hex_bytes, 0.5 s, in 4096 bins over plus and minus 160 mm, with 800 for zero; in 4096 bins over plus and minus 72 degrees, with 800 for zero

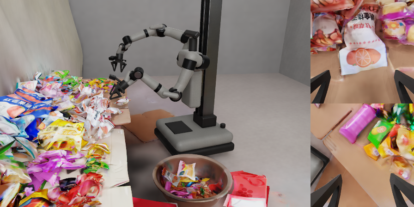R -301 505 2158, -12 97 -22, -86 0 50, 67. L -289 567 1702, -77 63 -11, -15 -1 99, 89. Camera 613, 0 34 94, 100 0 0

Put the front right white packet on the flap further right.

8008008008008008004088187EF800800801801001
